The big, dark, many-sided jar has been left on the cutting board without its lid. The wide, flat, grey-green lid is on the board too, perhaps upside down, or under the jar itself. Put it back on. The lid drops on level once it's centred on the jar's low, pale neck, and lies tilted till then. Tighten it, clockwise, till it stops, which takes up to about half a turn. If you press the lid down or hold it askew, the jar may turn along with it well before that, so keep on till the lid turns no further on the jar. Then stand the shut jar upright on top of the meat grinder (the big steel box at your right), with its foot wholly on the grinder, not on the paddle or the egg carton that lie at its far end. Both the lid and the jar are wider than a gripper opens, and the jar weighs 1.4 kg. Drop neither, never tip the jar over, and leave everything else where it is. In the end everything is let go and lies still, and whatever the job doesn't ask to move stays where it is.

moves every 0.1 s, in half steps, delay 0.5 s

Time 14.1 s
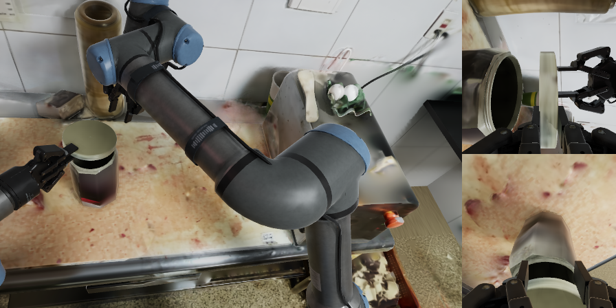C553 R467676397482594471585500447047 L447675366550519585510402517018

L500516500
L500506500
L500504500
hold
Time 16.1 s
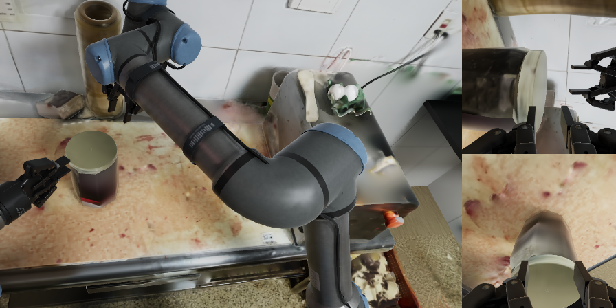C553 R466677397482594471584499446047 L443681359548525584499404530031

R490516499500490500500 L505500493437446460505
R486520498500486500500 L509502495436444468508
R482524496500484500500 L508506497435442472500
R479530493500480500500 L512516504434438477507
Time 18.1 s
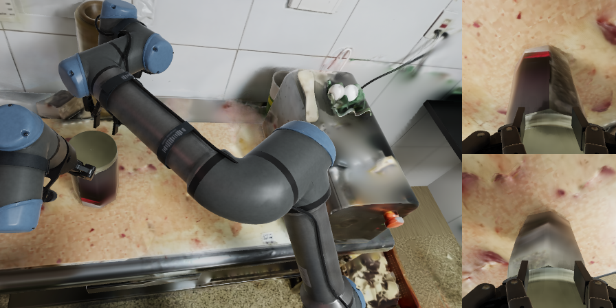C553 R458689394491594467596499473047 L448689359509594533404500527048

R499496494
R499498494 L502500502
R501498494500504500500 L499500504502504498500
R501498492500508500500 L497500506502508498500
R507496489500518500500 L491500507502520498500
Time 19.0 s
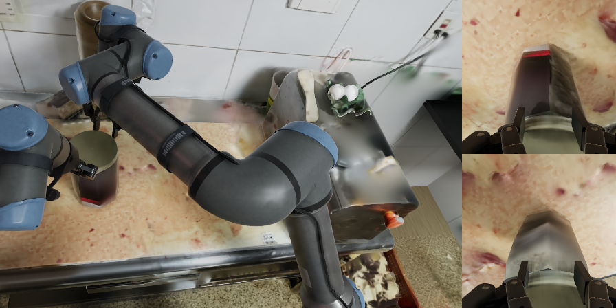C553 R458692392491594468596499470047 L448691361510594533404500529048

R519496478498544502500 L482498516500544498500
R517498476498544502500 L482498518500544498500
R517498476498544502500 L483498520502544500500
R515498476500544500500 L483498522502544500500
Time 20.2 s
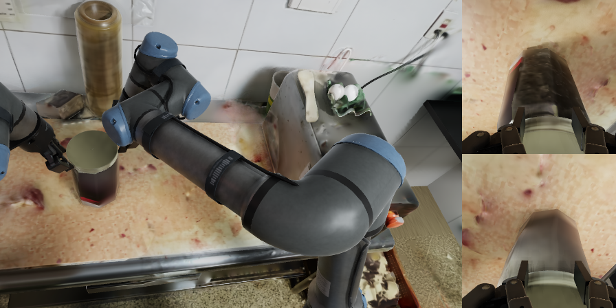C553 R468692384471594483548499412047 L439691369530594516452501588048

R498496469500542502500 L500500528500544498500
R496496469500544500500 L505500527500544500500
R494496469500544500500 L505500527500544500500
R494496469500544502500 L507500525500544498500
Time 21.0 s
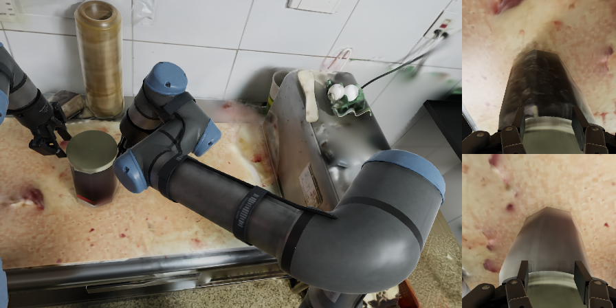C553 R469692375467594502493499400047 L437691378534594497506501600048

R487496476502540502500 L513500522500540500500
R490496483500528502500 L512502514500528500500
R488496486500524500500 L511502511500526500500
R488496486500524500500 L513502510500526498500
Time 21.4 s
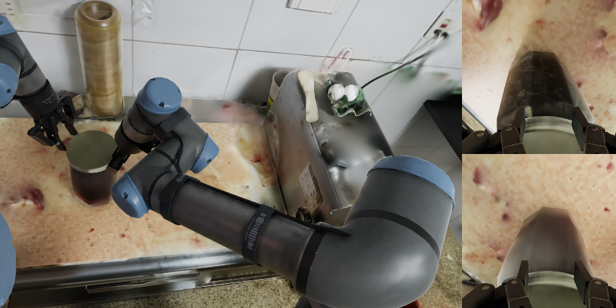C553 R468692370468594511466499406047 L438691382532594488533501594048

R486496484500528500500 L512502514500530498500
R488496486500526502500 L515502512500526500500
R489496489500524502500 L513502510500524500500
R489496489500522502500 L513502508500522500500
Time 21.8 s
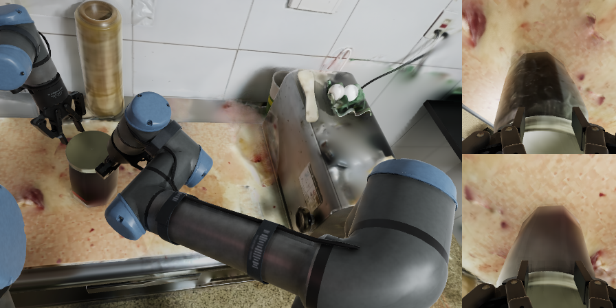C553 R467692367471594517448499415047 L440691385529594482552501586048

R491496491500518500500 L511502505498520498500
R491496493502512500500 L510502503498512500500
R491496495502512500500 L508502503498512500500
R491496495500512502500 L510502503500512500500
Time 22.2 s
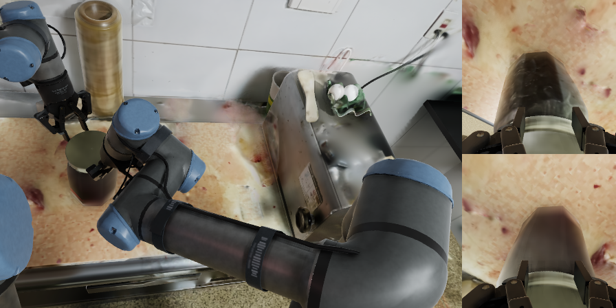C553 R465692365475594522434500425047 L441691388525594477566501575048

R491498495500514502500 L512502504500514498500
R490496497500512502500 L510502503500512500500
R490496497502512500500 L510502503498510500500
R492496497500510500500 L510502501498510500500
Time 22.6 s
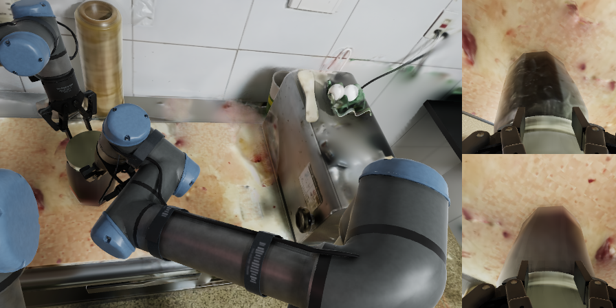C553 R464692364477594525427500432047 L442691389523594474573501569048

R492496497500508500500 L508502501500510498500
R492496497500508502500 L508502501500510500500
R490496497502508502500 L508504501500508500500
R492496497502510502500 L510502501498508500500
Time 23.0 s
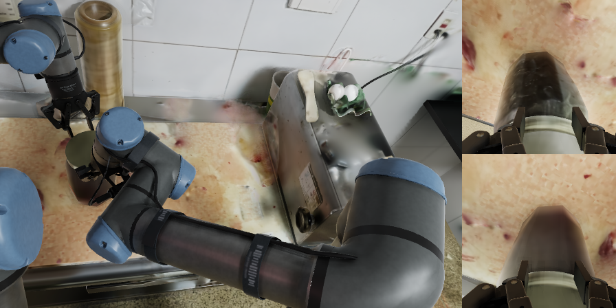C553 R463692363479594526421500438047 L444691390521594473578501562048

R492498499500508500500 L510502499498510498500
R492498499500508500500 L510502501498510498500
R492496499500508500500 L508504501500510500500
R492496497502510502500 L510504499500508500500
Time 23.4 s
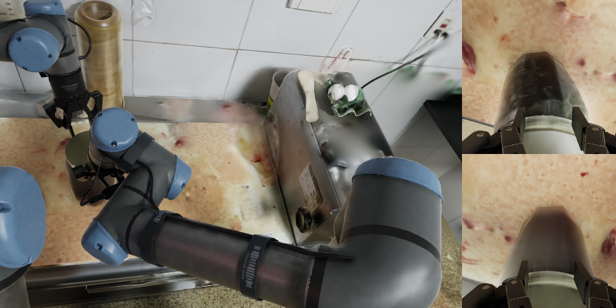C553 R462692362481594527418500443047 L444691390519594472582501558048

R492496497500510502500 L510504499498510500500
R492496497502506502500 L508502499498506498500
R496496499 L506502499
R496498499 L504502497
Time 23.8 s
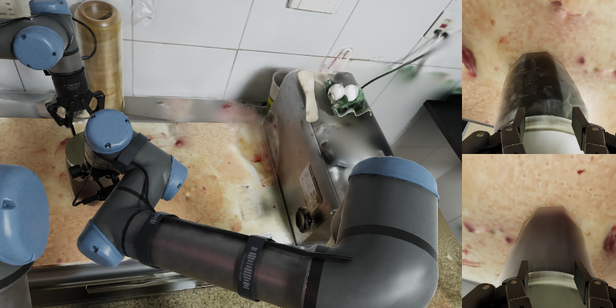C553 R461692362482594528415500447047 L445691391518594471585500553048

R498496502 L504502497
R498496502 L504502497
R498496500 L504502497
R498496500 L504502497
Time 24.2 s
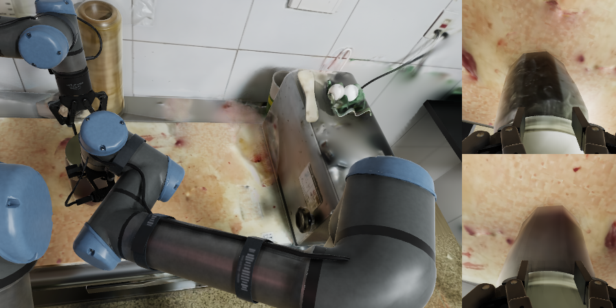C553 R460692362483594529413500451047 L446691391516594470587501549048

R498496500 L504502497
R498496500 L504502497
R498496500 L504502497
R498496500 L504502497
R498496502 L504502497
R499496496500508500500 L504504502500506500500
R501494490500514500500 L501504508500514498500
R502488486500512500500 L499498510500512500500
R504484488 L495490509498506500500
R503488492 L497492506
R501492496
hold
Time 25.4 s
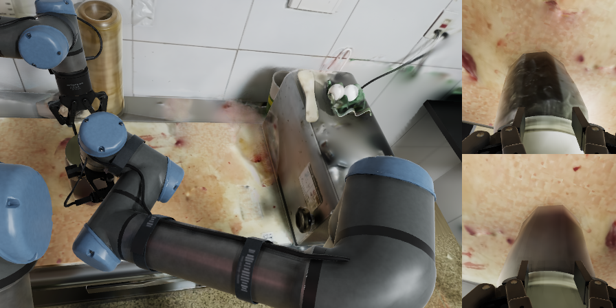C553 R460691361485594530411500455047 L446691391516594470589500546048

hold
hold
hold
hold
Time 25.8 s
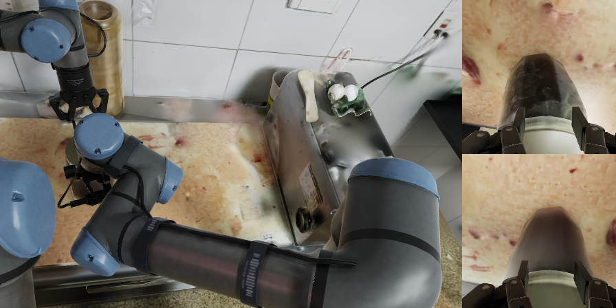C553 R461690360485594530410500456047 L445690393515594468590500544048

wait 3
R509504493502496500517 L493504507500496498517
R516508486502494500517 L484506514498492498517
R531522498506468503524 L472518500493468493522
R536530517507446505512 L464528481487446490509
R540540535509426507508 L460540463484428486506
R537544539509426509500 L463538461486424486500
R533550543507424509500 L468542454486424484500
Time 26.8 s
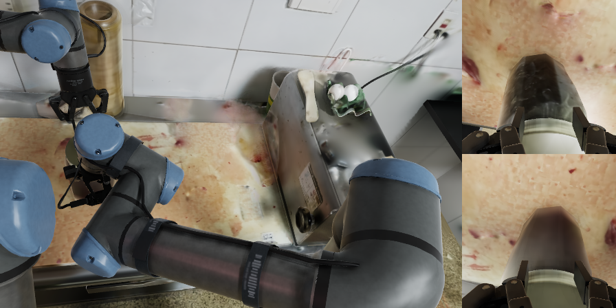C553 R462690359484594531411500455059 L444691394516594469589500545063

R529554544507424509500 L472544452488422482500
R518556549505424511500 L480548449492424481500
R516558550504424513500 L485548448495422479500
R506558551502424512500 L493550447497424479500
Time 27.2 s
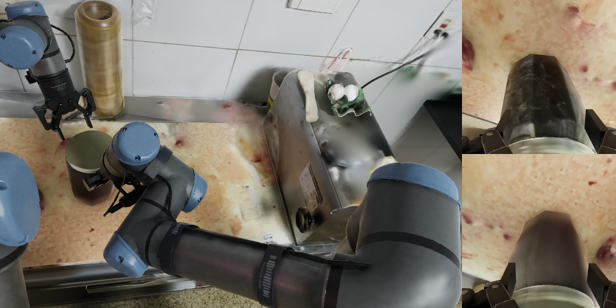C553 R468695363468591526435500424071 L438697389535589470565500576072

R501558553500424512500 L497552447499424478500
R491562551498424512500 L505556448503424480500
R487564551496424514500 L509556449505422478500
R483564542496428512500 L514556455507428481500
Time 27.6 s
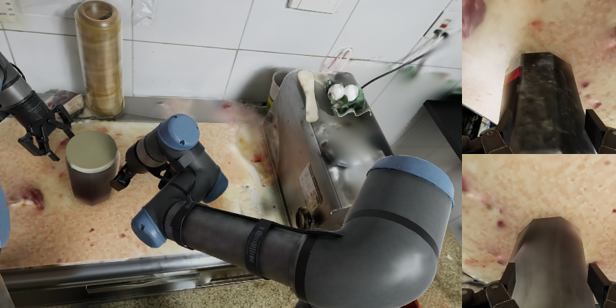C553 R472705372453588510478500402072 L434706380556582488522500598072

R481564540495434511500 L517558460506434483500
R477558519497454508500 L523552479505456489500
R473552505498472504500 L527546493503472492500
R477532489498490500500 L523526509502490496500
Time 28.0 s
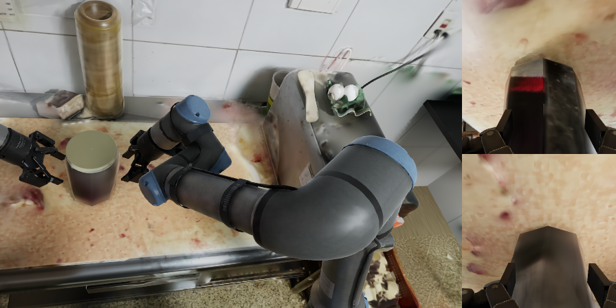C553 R470715381447583485527500404072 L434717371565574519473500596072

R477514489 L521512509
R489504491 L511500505
R495504495 L506500503
R500504500
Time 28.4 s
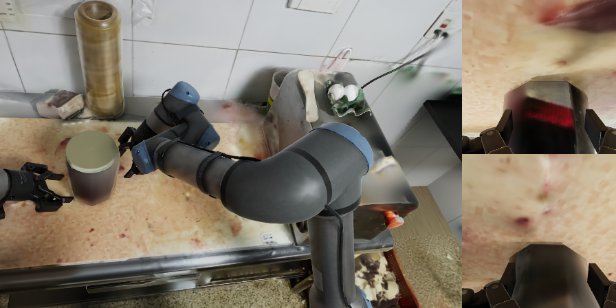C553 R466725385450580467556500417072 L437726366561567542444499583072

R502504500
R502504500
hold
hold
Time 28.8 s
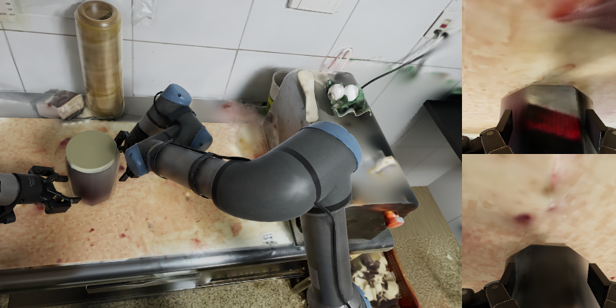C553 R463727384451580465557500418072 L440728367561567543442500582072

hold
hold
R498500498 L502498500
R497500496 L504498502
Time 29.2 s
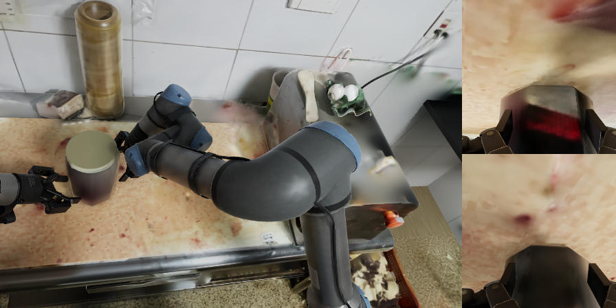C553 R464727384451580465557499418072 L440728367561567543442500582072

R495500495 L506498503
R495502495 L503500504
R496500498 L503500504
R496500498 L503500504
R497500496 L504500502
R495500495
R495500495 L502500502
R495500495 L504500502
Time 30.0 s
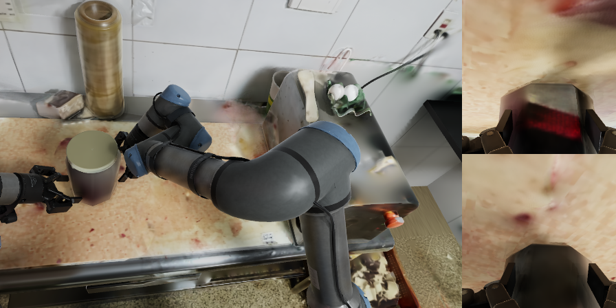C553 R463727384451580465557499418072 L441728368561567543442500582072

R497500496
R495500493
R495500493
R495500493
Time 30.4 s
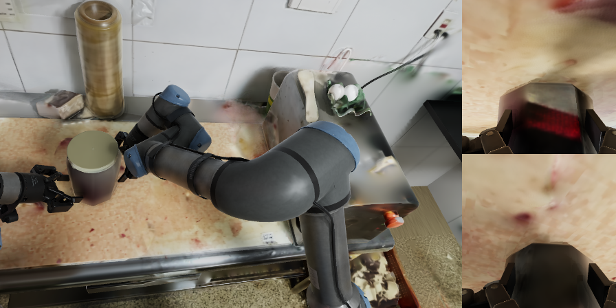C553 R463727384451580465557499418072 L441728368561567543442500582072

R495500493
R495500493
R495500493
R495500493
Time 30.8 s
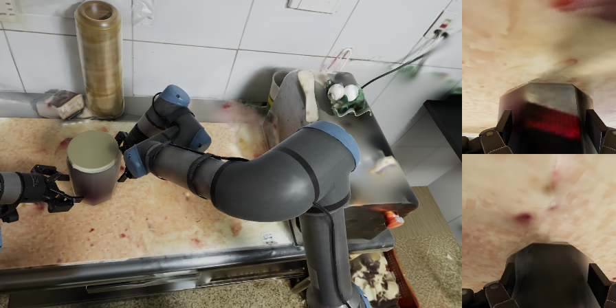C553 R462727384451580466557499418072 L442728368561567543442500582073

R495500493
R495500493
R495500493
R495500493
R495500493
R495500493
R493500493
R493500493 L502500502
R493500493
R493500491 L504500502
R493500491
R493500491
R493500491
R493500491
R493500491
R493500491
R493500491
R493500491
R493500491
R493500491
R495498491 L504498502
R497496492 L504496502
R501492490 L508494501
R505490491 L512490502
R509484491500500502500 L516484502
R513478492 L518478504502502500500
R517474492500502502500 L524474505
R521472493 L528472506500504500500
R525466491500502502500 L531468506
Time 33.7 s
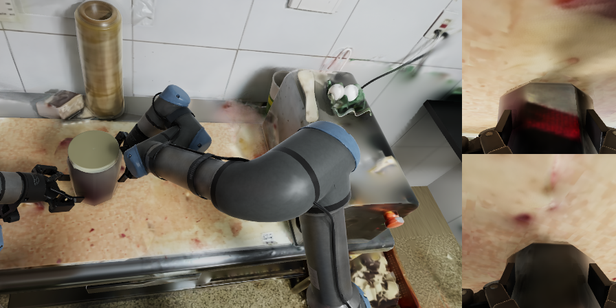C553 R463727383452580465557499418072 L443728368561567543442500582073

R527462491500502502500 L535464507502506500500
R532460490500504502500 L538462505
R533460492 L539460507502506500500
R534460490500504502500 L542458505
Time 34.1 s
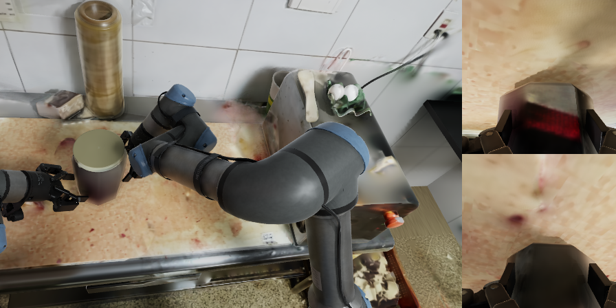C553 R467724383451580466556499417072 L446725368561567542443501582073

R533458492 L539458507502504500500
R534458490500504502500 L540458505502504498500
R535458492 L541458507502506498500
R536460490498504502500 L542458505502506498500
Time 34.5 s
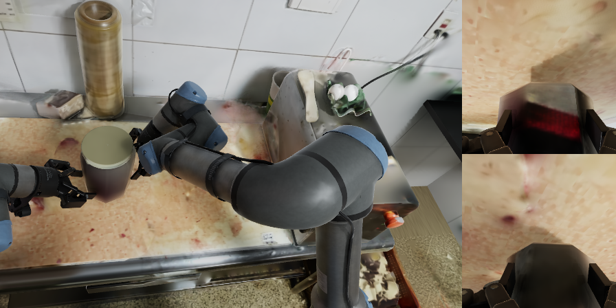C553 R474718383450580468554499416072 L453719368562568540445501584073

R536460490 L542458505
R534460490500504502500 L542458505502504500500
R533460492 L541458507502504500500
R533460492500504502500 L539458507502506500500
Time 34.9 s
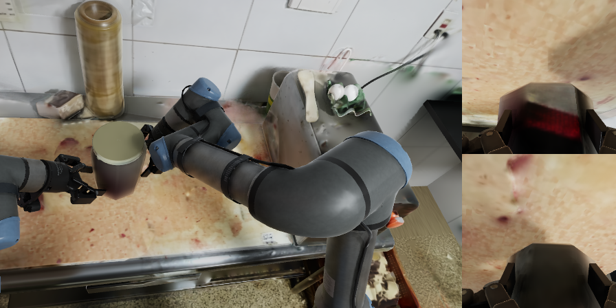C553 R482712383449580469551500414072 L460713368563568538448501585073

R534460490 L540458505
R536460490498504502500 L542458505502506500500
R536458490 L542458505
R535458492499504504500 L542458505502506500500
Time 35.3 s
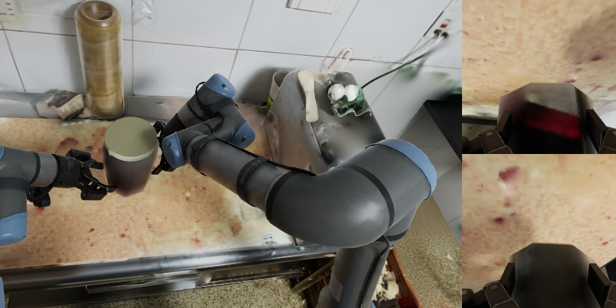C553 R489706382448581471549500413072 L467707369564568536450501586073

R534460490 L540458505
R534460490500504502500 L540458505502506498500
R534460490 L542458505
R535460492500504502500 L542458505502504498500
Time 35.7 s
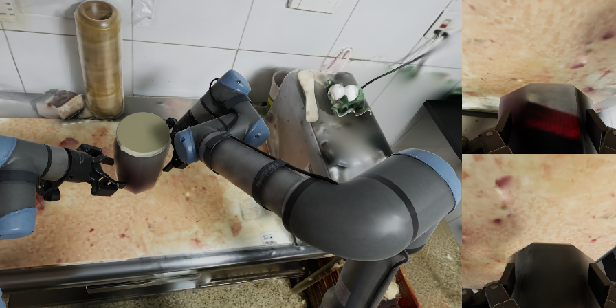C553 R497700382448580472546499411072 L474700369565568534452501588073

R535462492 L542456505502504500500
R533460492500504502500 L539456507504506501500
R536460490 L542456505504506501500
R535458492500504502500 L541456507
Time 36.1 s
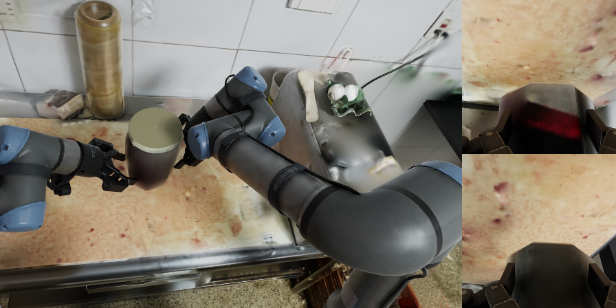C553 R504693382447580473544500410072 L481694369566568533455501589073

R535460492 L542456505502504498500
R533460492500504502500 L539456507
R534460490 L540456505502504500500
R533458492498504502500 L540454505502504500500
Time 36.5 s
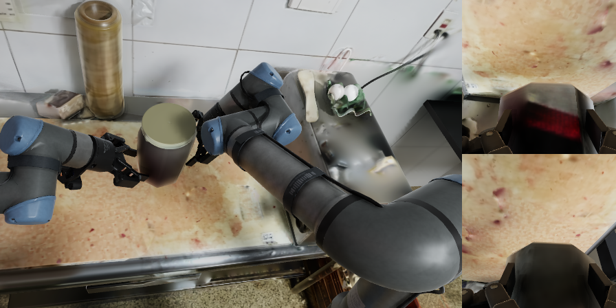C553 R512687381446580475542500409072 L488688370567568531457501590073

R533460492 L540456505502506500500
R535460492500504502500 L539456507
R535460492 L541456507502504498500
R535460492500504502500 L542458505502504498500
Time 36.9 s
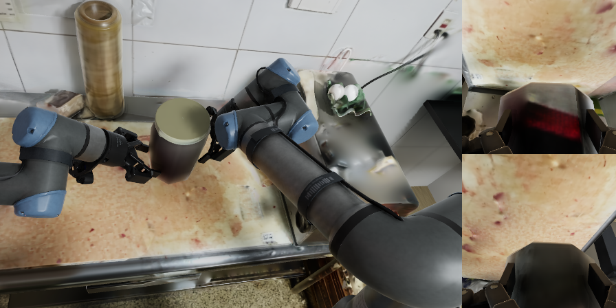C553 R519681381445580477539500408072 L496682370568567530459501591073

R535462492 L540460505
R535460492498504502500 L540458505502504500500
R535460492 L539458507502504500500
R535460492500504502500 L539460507502506500500
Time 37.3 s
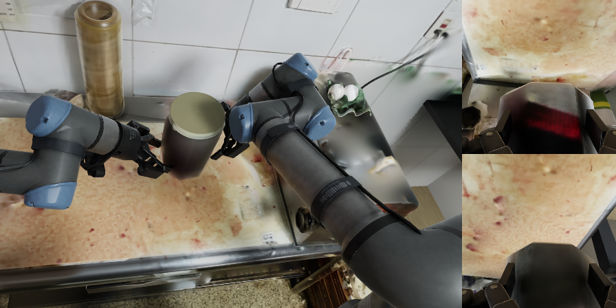C553 R527674381445580478537500407072 L503675370568567528462501592073

R535460492 L539460507
R533460492500504502500 L539460507502504500500
R533458492 L539460507
R533460492500504502500 L539460507502504500500
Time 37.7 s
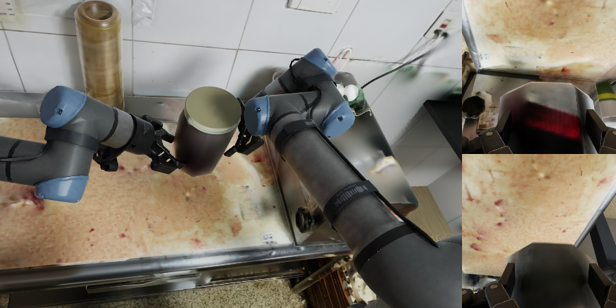C553 R534668380444580479534499406072 L510669370569567526464501593073

R535460492 L539460507502504498500
R535460492500504502500 L539460507502506498500
R536460490 L540458505
R533460492500504502500 L540460505502504500500
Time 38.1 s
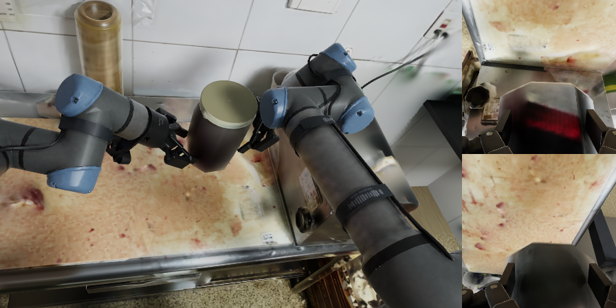C553 R542662380443580481532499405073 L517663371570568524467501594073

R531462492 L537462507
R527466493500504502500 L533466506502504500500
R525470493 L530468506
R521474493 L526472505
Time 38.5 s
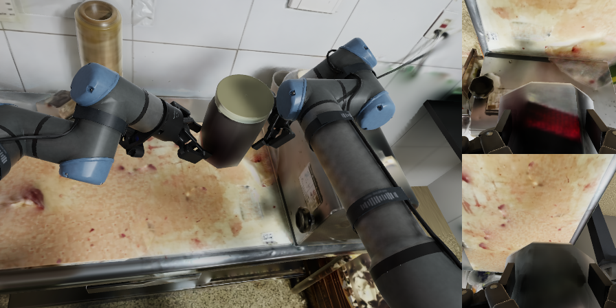C553 R549656379443580482529500404073 L524657371571567522470501595073

R517474494500502502500 L522474505502502500500
R511480493 L515480506
R509482495 L513482506
R505486495 L509488505
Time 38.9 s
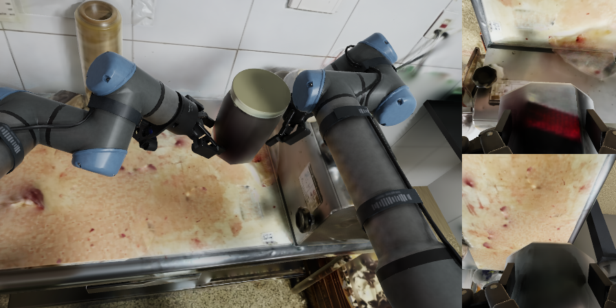C553 R555650379442580484527500404073 L530651371571567520472500596073

R501488494 L507490505
R497494494 L503494504
R495496493 L501494504
R495496495 L499494504
